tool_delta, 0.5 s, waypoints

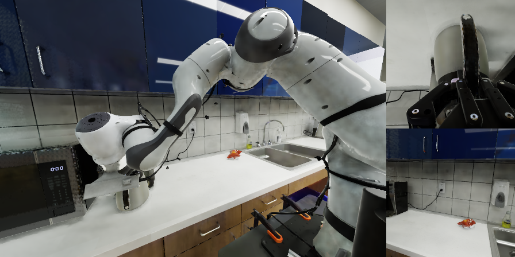R -303 280 446, -20 80 56, -94 1 -35, 20. Camera 437, -1 13 99, 100 4 0

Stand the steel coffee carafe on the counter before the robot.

R494504483498501498490
